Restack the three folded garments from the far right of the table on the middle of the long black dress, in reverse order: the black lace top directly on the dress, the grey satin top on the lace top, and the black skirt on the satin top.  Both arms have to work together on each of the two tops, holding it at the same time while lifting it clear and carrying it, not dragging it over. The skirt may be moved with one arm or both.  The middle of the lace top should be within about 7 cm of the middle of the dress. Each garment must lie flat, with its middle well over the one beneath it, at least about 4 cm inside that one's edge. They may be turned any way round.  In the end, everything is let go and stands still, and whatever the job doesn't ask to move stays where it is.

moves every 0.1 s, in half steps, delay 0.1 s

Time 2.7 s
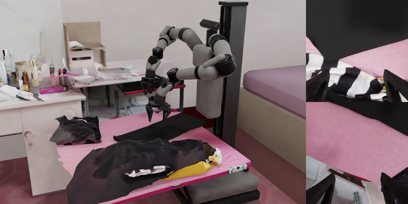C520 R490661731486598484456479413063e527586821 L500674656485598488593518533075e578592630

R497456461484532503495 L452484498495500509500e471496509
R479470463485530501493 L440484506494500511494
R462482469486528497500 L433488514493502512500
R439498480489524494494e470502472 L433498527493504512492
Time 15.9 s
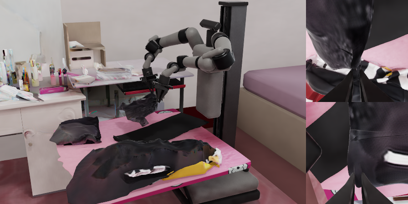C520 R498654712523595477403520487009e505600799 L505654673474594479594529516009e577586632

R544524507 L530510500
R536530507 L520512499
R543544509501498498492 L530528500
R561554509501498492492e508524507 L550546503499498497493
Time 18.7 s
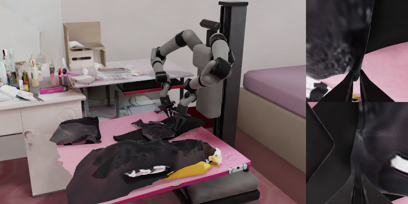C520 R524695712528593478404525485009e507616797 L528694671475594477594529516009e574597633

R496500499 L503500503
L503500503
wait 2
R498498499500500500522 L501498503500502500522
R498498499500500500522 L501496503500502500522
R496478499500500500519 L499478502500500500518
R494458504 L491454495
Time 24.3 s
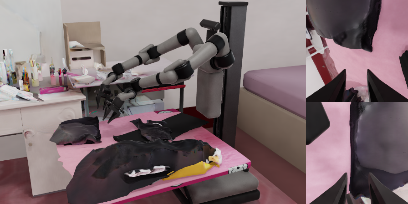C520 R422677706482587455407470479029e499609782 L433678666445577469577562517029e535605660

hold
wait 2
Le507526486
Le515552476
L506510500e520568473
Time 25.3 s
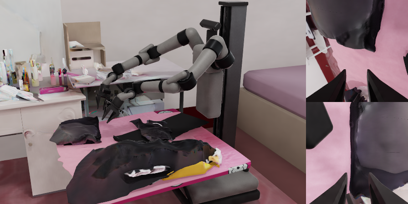C520 R422677706482587455407470479029e499609782 L432677667443576468576563515029e539619656

L510506491503496497500
L504498489
L498490493e509530499
L498492495
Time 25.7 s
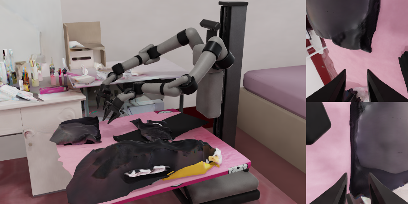C520 R422677706482587455407470479029e499610782 L433678666445578470577561518029e540623656

L499498496
L499496496
L498492495
L498494499
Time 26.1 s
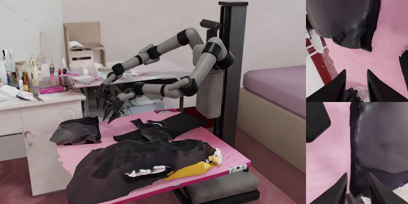C520 R422677706482587455407470479029e499610782 L433678666445578469577562518029e541626656

hold
hold
hold
hold
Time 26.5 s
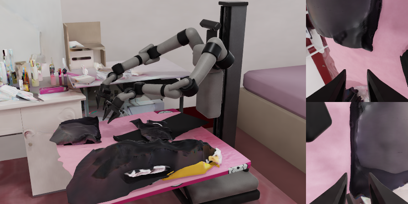C520 R422677706482587455407470479029e499610782 L433678666445577469577562518029e541626656

R493526495502500501500 L484522496
R484552492504500499500 L470544495
R486572486 L467560499501498498500
R492566480504498495500 L469556510
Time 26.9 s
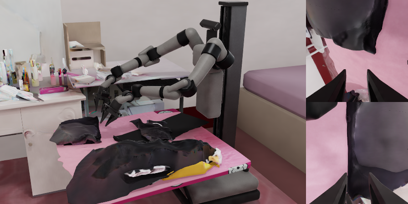C520 R419682707481588457407470480029e499612778 L430683663445577468577562518029e539628659

R496542482 L474530512
R498532482 L481524510
R497528486 L485526505
R496528492 L490530505501502498500
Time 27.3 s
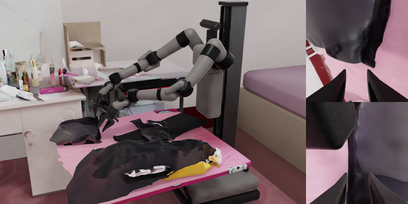C520 R417691705482589459406472479029e499617770 L425690664445578469577561518029e536630666

R500530494 L494526506
R498520493 L491516507
R499514491 L493512508
R501512492 L495512507
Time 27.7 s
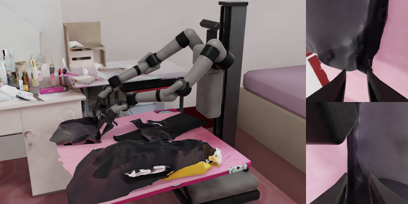C520 R416696705483590459406472479030e499619766 L424695664446579469578560518029e534631669

R500514494 L496510505
R500512494 L496510505
R502512494 L495510507
R504512495 L495506507
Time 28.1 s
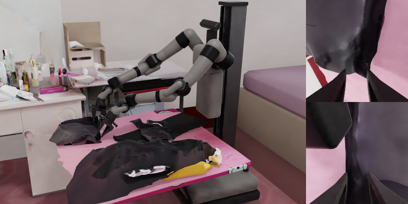C520 R415697704482589459407472479030e499620764 L424697664446579469578560518029e533631671

R505514498501500498471 L496504505501500503471
R507516498501500498471 L496504505501500503471
R509518499501498498484 L499504504500500500485
R506512500501498498492 L501502504500500500492
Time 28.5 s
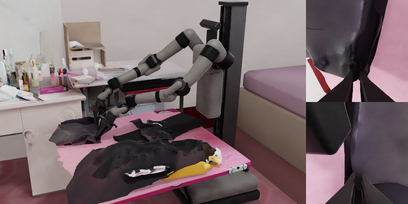C520 R415698704482589458407471479009e499620763 L423697664446578469577561518009e533631672

R508512501501500498492 L501502504500500500492
R508512501501500498492 L501502504500500500492
R506510500 L501502504
R506510500 L499502504
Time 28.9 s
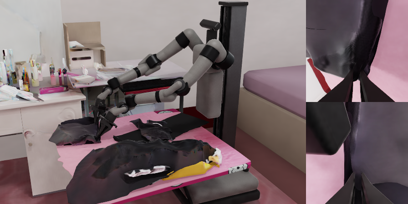C520 R415698704482589458407471479009e499620763 L423697664446578469577561518009e533631672

R506508502 L499502504
R506508502 L501502504
R506508502 L501502504
R506508500
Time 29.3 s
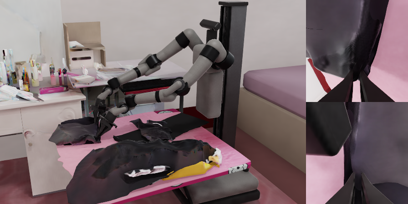C520 R415698704482589458407471479009e499620763 L423697664446578469577561518009e533631672

R506508502
R506508502
R504506501
R504506501
R504508501
R504506501
R504506501
R504506499
R504506501
R504506499
R506490500 L501484503
R506474500 L501468503
R506448500 L503444499
R499422496 L498420493496502505492
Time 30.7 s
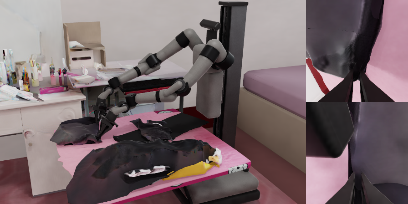C520 R417697705483590460406473479009e499619766 L425697665448580470579559520009e534631670

R496396492495498507492 L496394488495500509492
R498380487495496509492 L497386484493500508492
R502380488495496507492 L501384485494500506492
R503378491497498508492 L505384487495500507492
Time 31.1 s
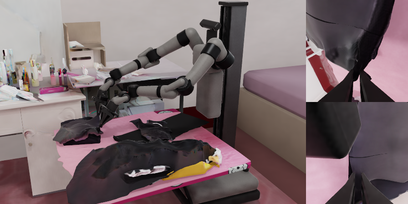C520 R418683706483590459406473480009e499612775 L426681666446579470578560519009e536626662

R509372488498498506492 L512382485496500505492
R512368485e504450531 L518384485
R516364485497498503492e505450527 L525380484496500501492
R520364486497498501492 L527376484496500499492
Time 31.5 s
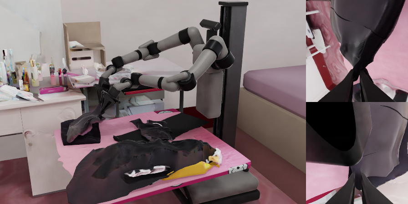C520 R423664706484590460406474479009e499602782 L429661666446579471577560519009e539617655

R522358487 L529372485496500499492
R523356485497498503492 L530370483496498499492
R533370484498498499492 L538382484496498499492
R541382485499498497492 L544392484496498499492
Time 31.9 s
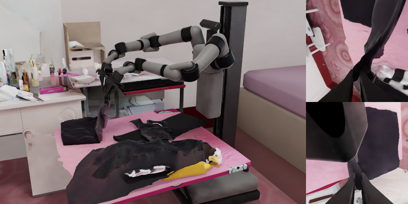C520 R429643705487591460405477479009e501592785 L436640664449581471580557520009e542604649

R554412486499498497492 L555418484497498497492
R563438484499498497492 L566442483498498495492
R554456486499496497492 L559466485498498495492
R558474487499496496492 L560480486498498493493
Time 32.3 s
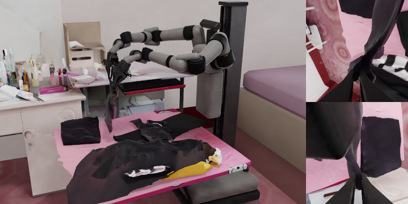C520 R439630703491591460404482479009e503585788 L447629663454584471583552520009e549594643

R567482490500498494492 L566484488500498494492
R575484487500498494492e507496517 L575490487501498492492e553452477
R545478487e503498510 L548488485e538456488
R545484488499496497492 L543480486496498501493
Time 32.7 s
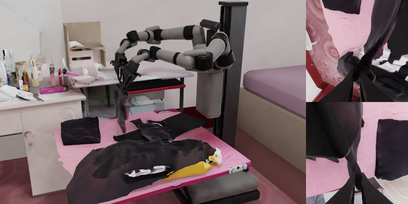C520 R452631703499593463403490478009e505583791 L460631662461588474587544522009e557589639

R557484491499498496492 L557484491497500497492
R574488489500498494492 L576494491498500493492
R546484489 L547490487
R544490495498498499492 L546492495499498497492e536468496
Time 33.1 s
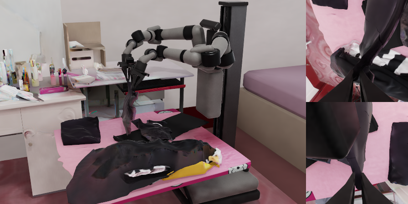C520 R464632702505593463403497477009e506584793 L471631662465590474589541522009e564584636

R553494500499500497492 L561500501500498494492e541464498
R572498501499496496492 L571500502498500493492
R570502502499496496492 L568500501499498496492
R568506507499498496492 L569508508499498496492
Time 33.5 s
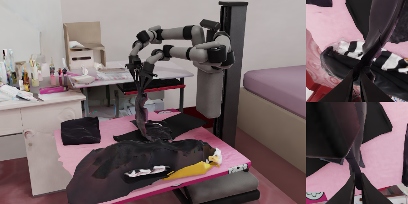C520 R476635703510593464403502477009e507584797 L483634663471592475591534523009e571580635

R564508510499500496492 L569510510500500494492
R562510512501498498492 L564512510499500496492e537472503
R562514510501498498492 L562514510499498497492e537470505
R559514508499500497492 L562512510497500497492
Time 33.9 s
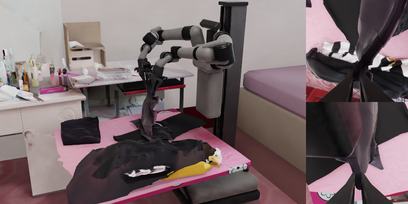C520 R490640706516593466403509477009e508586801 L498640666478595477593527524009e578578634

R558522510499500497492 L558516510
R554524509 L558526510498500499492
R552526508497498501492 L556530510500498500492
R552530508e514488514 L557536508501498498492
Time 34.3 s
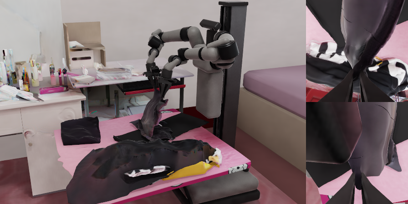C520 R502647709520592467403513478009e509590804 L510646669481595477594525524009e582576635

R550536508497498501492e516482510 L550534508
R543530505 L540528508496502505492
R534534506498500506492 L537536505
R540546506 L533542508
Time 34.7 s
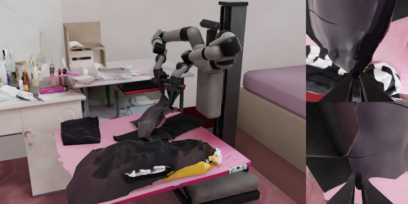C520 R513656712521592467404514477009e511591806 L521656672484596478594522525009e585573637

R535546504e506498500 L531544507
R529546502e505492498 L528550504
R523546502 L525556501
R520546499 L523556500
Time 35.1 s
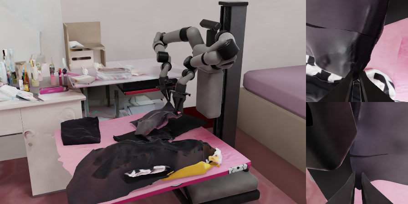C520 R521668714522592468404515478009e512595806 L529667674483596478595522523009e581577636

R522554499 L520558499e475540493
R515552493e493512485 L513558498e471536498
R513546492e492504482 L507550498
R501520492 L497528497
